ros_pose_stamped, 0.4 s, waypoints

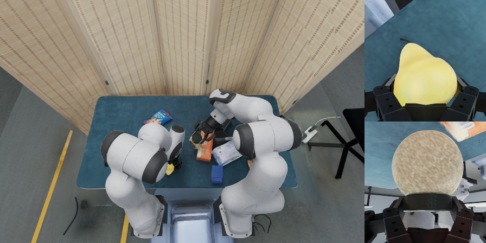R 363 -39 178, -53 68 -50, -79 -62 0, 56. L 239 127 42, -31 18 -93, 64 76 -6, 65. Camera -122 25 1242, 49 2 -87, 0 -100 -2
right_pose: {position: {x: 0.3631, y: -0.0394, z: 0.1782}, orientation: {x: -0.780, y: 0.380, z: 0.447, w: 0.219}}
right_gripper: {position: 0.0561}
left_pose: {position: {x: 0.2388, y: 0.1271, z: 0.0415}, orientation: {x: -0.342, y: -0.922, z: -0.032, w: 0.180}}
left_gripper: {position: 0.0645}

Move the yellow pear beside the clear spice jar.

right_pose: {position: {x: 0.3634, y: -0.0390, z: 0.1787}, orientation: {x: -0.778, y: 0.380, z: 0.449, w: 0.220}}
right_gripper: {position: 0.0386}
left_pose: {position: {x: 0.2359, y: 0.1267, z: 0.0625}, orientation: {x: -0.338, y: -0.924, z: -0.021, w: 0.176}}
left_gripper: {position: 0.0470}
